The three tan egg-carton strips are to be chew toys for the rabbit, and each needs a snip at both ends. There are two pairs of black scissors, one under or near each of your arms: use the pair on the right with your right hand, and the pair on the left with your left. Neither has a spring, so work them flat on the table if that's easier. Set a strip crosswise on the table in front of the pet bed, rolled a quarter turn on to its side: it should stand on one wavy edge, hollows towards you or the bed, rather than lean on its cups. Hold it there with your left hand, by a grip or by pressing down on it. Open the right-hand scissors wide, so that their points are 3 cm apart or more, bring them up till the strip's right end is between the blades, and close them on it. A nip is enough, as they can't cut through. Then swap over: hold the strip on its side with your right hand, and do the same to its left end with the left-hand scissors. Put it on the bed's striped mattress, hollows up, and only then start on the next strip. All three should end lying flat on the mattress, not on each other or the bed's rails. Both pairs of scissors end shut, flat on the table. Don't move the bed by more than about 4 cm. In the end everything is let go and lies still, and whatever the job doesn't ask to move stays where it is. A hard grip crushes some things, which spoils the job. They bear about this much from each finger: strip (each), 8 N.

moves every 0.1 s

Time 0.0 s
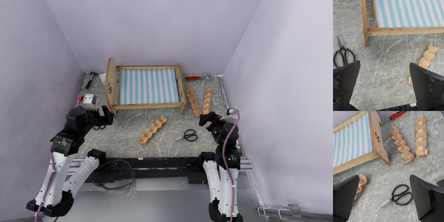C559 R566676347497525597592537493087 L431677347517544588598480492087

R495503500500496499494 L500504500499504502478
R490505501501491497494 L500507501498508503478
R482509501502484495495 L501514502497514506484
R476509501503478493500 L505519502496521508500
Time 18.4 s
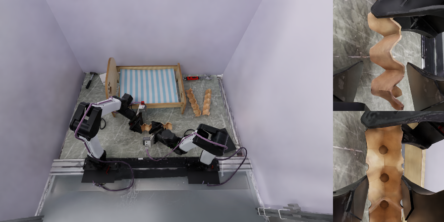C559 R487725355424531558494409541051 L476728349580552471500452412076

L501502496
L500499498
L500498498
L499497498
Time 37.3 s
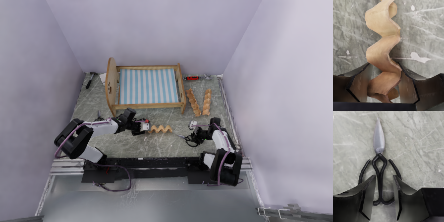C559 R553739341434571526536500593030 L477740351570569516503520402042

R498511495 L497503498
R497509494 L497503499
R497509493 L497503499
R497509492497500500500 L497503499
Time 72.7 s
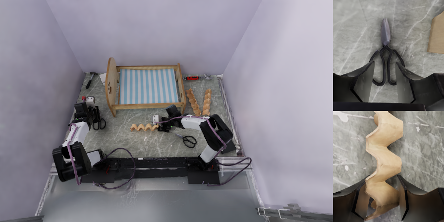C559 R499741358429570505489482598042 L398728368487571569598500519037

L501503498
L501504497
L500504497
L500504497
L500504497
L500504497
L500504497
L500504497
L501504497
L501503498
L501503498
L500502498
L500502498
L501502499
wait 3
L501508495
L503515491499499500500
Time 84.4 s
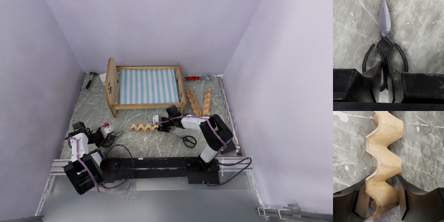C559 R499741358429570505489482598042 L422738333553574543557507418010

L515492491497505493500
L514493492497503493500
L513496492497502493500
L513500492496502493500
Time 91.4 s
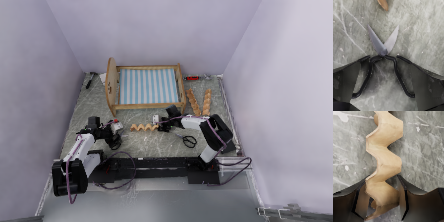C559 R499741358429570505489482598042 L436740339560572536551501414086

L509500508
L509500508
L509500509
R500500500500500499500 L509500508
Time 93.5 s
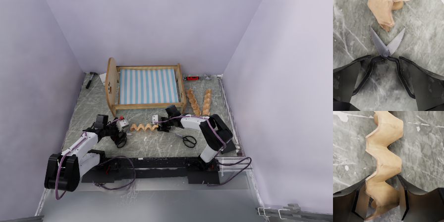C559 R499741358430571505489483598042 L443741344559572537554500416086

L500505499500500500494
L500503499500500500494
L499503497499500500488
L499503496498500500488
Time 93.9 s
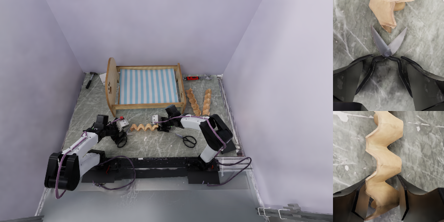C559 R499741358430571505489483598042 L443741344559571539554501416075

L499503496498500500488
L499503496498500500488
L499503496498500501488
L499503496498500501488
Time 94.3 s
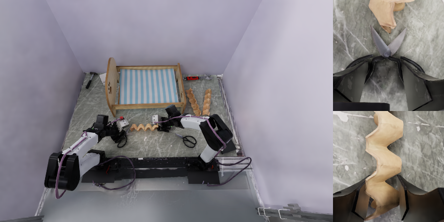C559 R499741358430571505489483598042 L444741344559571539554501416060

L498503496498500501488
L498503496498500501488
L498503496498500501488
L498503496498500501488
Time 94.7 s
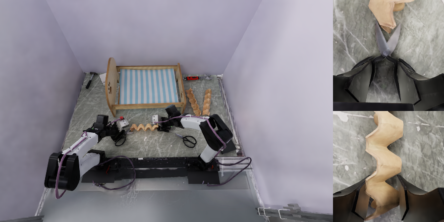C559 R499741358430571505489483598042 L444741344559571538554501416042

L498503496498500501488
L498503497498500501488
L498503497498500501488
L498502497499500501489
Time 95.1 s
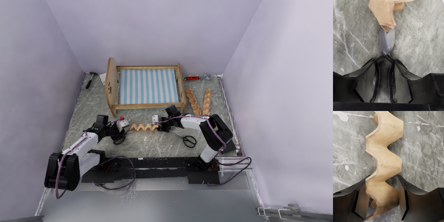C559 R499741358430571505489483598042 L444741344559571538553501416034

L499501498499500501494
L499502497499500501494
L499503497499500501494
L499502498499500501504
L499502498
L499502498
L499501499
hold
L499501498
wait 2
L499502498
L499502498
L500501498
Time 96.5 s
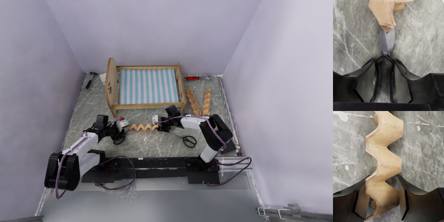C559 R499741358430571505489483598042 L444741344559571538553501415034

L500498499500500500514
L500494499
L500495498499500500496
L501496499499500499488
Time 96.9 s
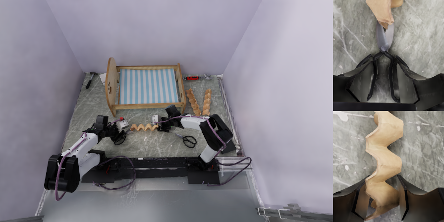C559 R499741358430571505489483598042 L443741343558572538553501415038

L501495504501500499511
L502493507502499498519
L503493507502499498514
L503494507502499498500
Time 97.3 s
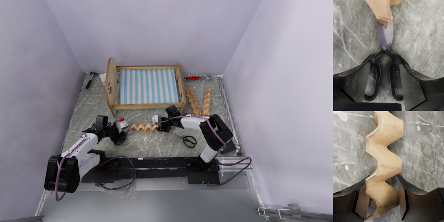C559 R499741358430571505489483598042 L443741342558573537553501415052

L503494507502499498500
L503494507502499498500
R501497501 L499494505502501498500
R502493501 L496495502501502498500
R507492504 L493496500501504498500
R510492506 L493497499502505498500
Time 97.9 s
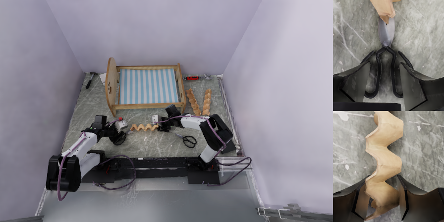C559 R500741358431572504489483598042 L441741342558573536553500415052

R512492507 L495497499502505498500
R511491507 L496497499502505498500
R509491505 L497497500502504499500
R507490505 L497497500502504499500
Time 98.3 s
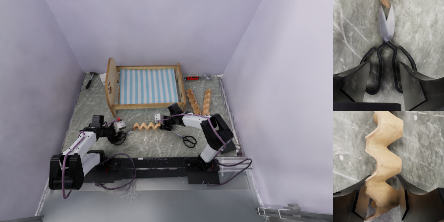C559 R504741361432573504489484598043 L439741341560572535549500413052

R507490505 L497498500502503499500
R507489505 L497498500502503499500
R506489505 L497498500501502499500
R503489503 L498498501
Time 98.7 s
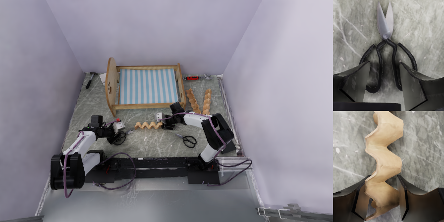C559 R506741362432573504489484598043 L438741341561572534547501412052

R501490502 L498498501
R499490500 L499498502
R498490500 L499498502
R498490501 L499498502
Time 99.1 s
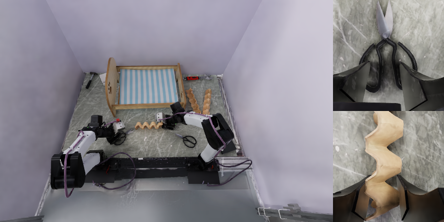C559 R507741362432573504489484598043 L438741341561572533546501411052

R498490501 L499498502
R499490501 L500498502
R499492501 L500498502
R499496500 L500498502
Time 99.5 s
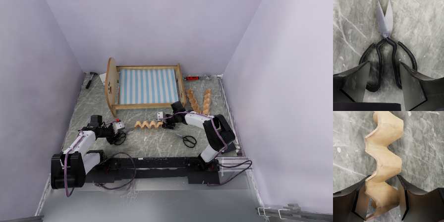C559 R506738362430571504488482598043 L438741341562572533547500412052

L500498502
L500498502
L500498502
L501498502
L501499502
L501499502
L501499502
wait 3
L500499501501500500468
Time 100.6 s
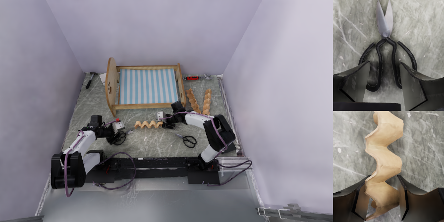C559 R506738362430571504488482598043 L438741340562572533547500412052

L500499501501500500468
L500500501501500500477
hold
hold
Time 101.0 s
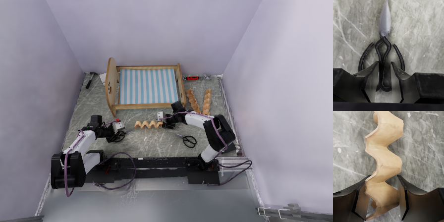C559 R506738362430571504488482598043 L438741340562572532547500412021

hold
hold
L500500501500500500487
L500500501500500500487
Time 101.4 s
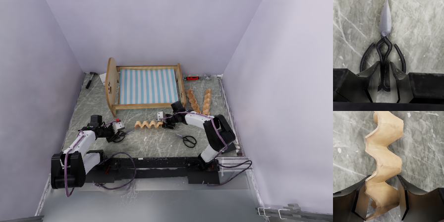C559 R506738362430571504488482598043 L438741340562572533547500412016

L500500501500500500491
hold
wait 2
L497496499
L494492498
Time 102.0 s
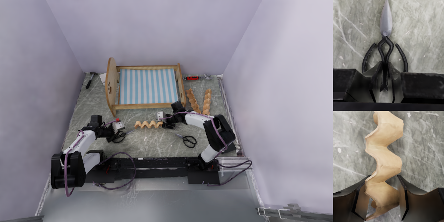C559 R506738362430571504488482598043 L438741340561572533547499412010

L490492491501498500500
L486492486501497500500
L485493483502496500500
L486495480502497499500
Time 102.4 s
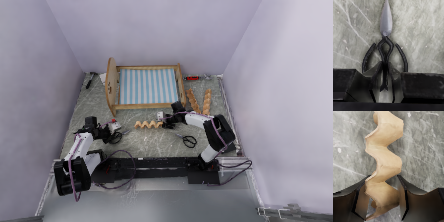C559 R506738362430571504488483598043 L432739338557573538555501416010

L493501481
L499506483500502497500
L506506487500505496500
L509503491501505495500
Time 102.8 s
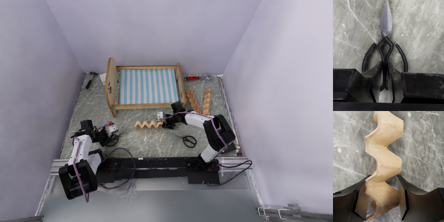C559 R506738362430571504488483598042 L428740334554574539557502418010

R500490499498500499500 L509500495502504495517
R501479498496500499500 L509499497502504495517
R500475493488499499500 L509487498502504495514
R500475489482499499500 L509476498501503495500
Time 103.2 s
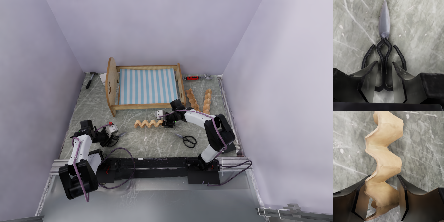C559 R505734363431572501488487598042 L429740334556574538556501417026

R501480481475499500500 L515465500505504497540
R504489474469499499500 L521458504510506499540
R506495468465499499500 L535462502516509500540
R505493467464499499500 L543471497517509499516
